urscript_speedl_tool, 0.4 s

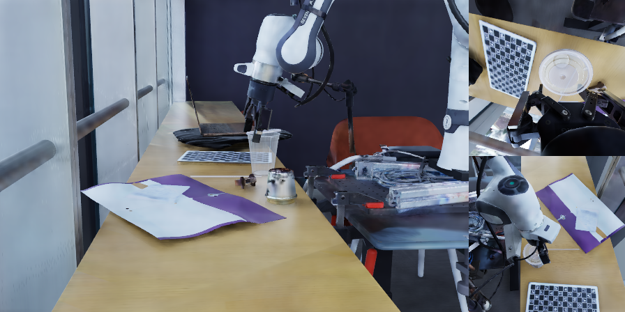R 48 217 1413, -21 97 11, 25 16 -95, 85. Camera 323, 0 19 98, 100 0 0

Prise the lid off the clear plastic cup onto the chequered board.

speedl(in_tool([-0.008, -0.010, -0.022, -0.16, 0.07, 0.01]), a=5)
rq_move(35)
